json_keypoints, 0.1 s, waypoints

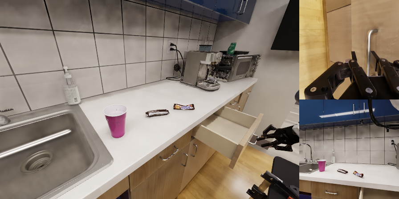R 246 -408 73, 64 14 -76, 77 -4 64, 31. Camera 302 370 541, 66 -62 -42, -68 -74 2
{"arm": {"points": [169.8, -425.0, 164.0, 226.8, -406.8, 56.9, 266.0, -408.7, 89.6]}}

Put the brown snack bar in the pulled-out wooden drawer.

{"arm": {"points": [149.8, -434.7, 216.3, 204.5, -415.4, 108.3, 242.7, -411.8, 139.8]}}
